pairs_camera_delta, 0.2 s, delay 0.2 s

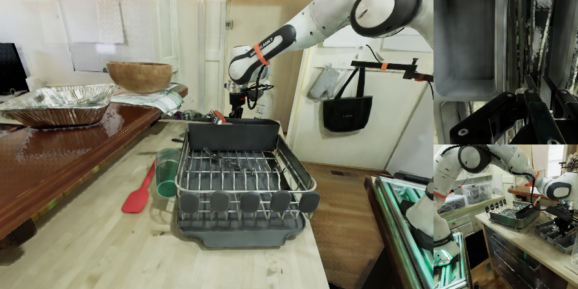R 88 -77 980, -1 90 43, -39 39 -83, 16. Camera 397, 3 -90 -44

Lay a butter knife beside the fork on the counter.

position x=-2 y=+9 z=+7 rotation rx=+0.7 ry=-0.3 rz=+0.8
